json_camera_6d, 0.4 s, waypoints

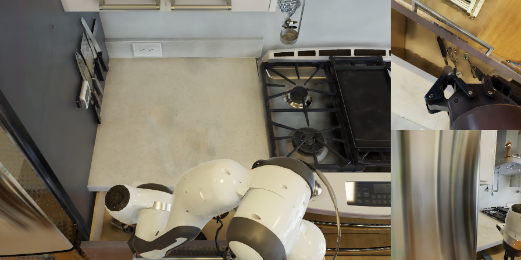R -151 308 1270, 13 40 91, -87 48 -9, 61. Camera 1245, 0 -56 -83
{"arm": {"position": [-0.151, 0.308, 1.270], "rotation": [0.474, 0.778, -0.412, -0.871, 0.483, -0.092], "gripper": 0.061}}

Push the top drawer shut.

{"arm": {"position": [-0.151, 0.388, 1.228], "rotation": [0.199, 0.954, -0.223, -0.966, 0.229, 0.121], "gripper": 0.061}}
